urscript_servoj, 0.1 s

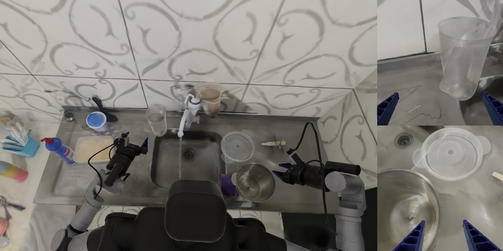R joints 35 -79 -57 -105 -120 80 -133, 304 -418 196, 45 47 -76, 66 -74 -7, 48. L joints 7 50 5 -136 25 38 62, 458 261 155, 94 -24 -26, -25 -97 0, 103. Camera 0 1 1128, 48 0 -88, 4 -100 2
servoj([0.6033, -1.3854, -0.9871, -1.8247, -2.0926, 1.3925, -2.3236]) # right
rq_move(137) # right
servoj([0.1272, 0.8779, 0.0889, -2.3821, 0.4378, 0.6663, 1.0817]) # left
rq_move(0) # left

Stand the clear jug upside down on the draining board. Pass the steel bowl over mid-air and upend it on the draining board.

servoj([0.6030, -1.4118, -0.9787, -1.8029, -2.0975, 1.4084, -2.3275]) # right
rq_move(138) # right
servoj([0.0973, 0.7930, 0.0339, -2.3656, 0.3441, 0.6770, 1.0967]) # left
